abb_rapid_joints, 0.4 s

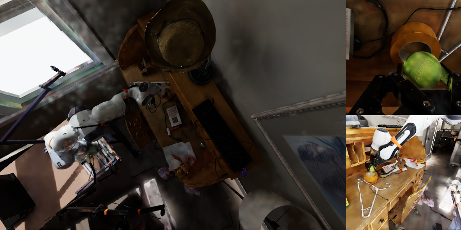R joints -13 49 9 -86 -20 159 20, 811 -78 112, 42 -9 -90, 21 98 0, 62. Camera 595 -426 1302, 10 12 -99, 74 -67 0
MoveAbsJ [-12.9,48.8,8.6,-85.7,-19.5,159.2,19.8], vmax, fine, tool0;
g_MoveTo 62.3;

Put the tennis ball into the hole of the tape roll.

MoveAbsJ [-12.4,49.7,8.0,-84.8,-18.9,159.8,19.2], vmax, fine, tool0;
g_MoveTo 22.4;
